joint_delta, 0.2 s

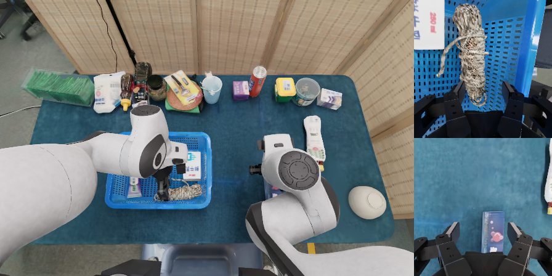R joints -3 -12 9 -162 -22 165 -25, 418 -208 147, 26 -10 -96, 10 -99 13, 68. L joints 4 9 -18 -143 -9 127 28, 338 125 82, -44 -7 -89, -88 -15 45, 53. Camera 226 -19 850, 38 2 -93, 6 -100 0

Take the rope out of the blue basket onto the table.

R500500500500500500500501 L498547502509502532498499
